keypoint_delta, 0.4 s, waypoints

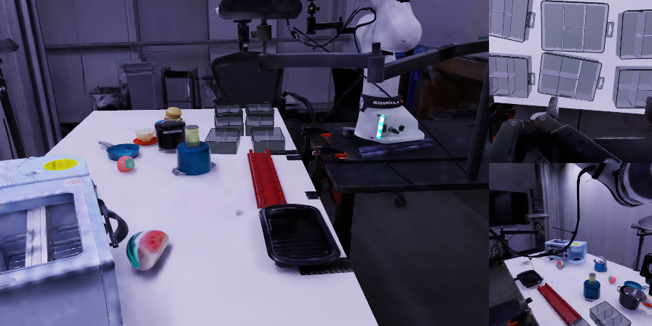R -5 218 1677, 1 100 -1, -14 1 99, 88. Camera 534, 0 38 92, 100 0 0

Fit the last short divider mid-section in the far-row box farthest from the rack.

done
